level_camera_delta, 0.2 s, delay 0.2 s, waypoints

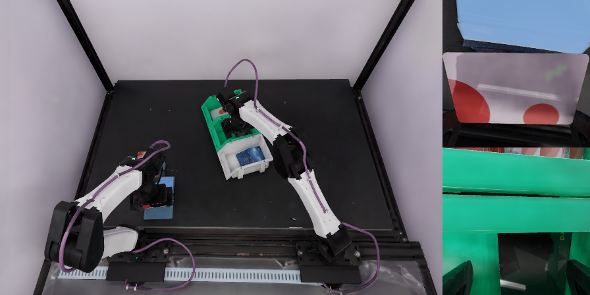R 49 927 633, 5 96 26, 93 -14 34, 71. L -248 915 317, -2 100 -8, 99 3 14, 85. Camera 970, -2 86 51, 100 2 0

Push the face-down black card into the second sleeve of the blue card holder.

R502505499498502500501 L502500501501500499497
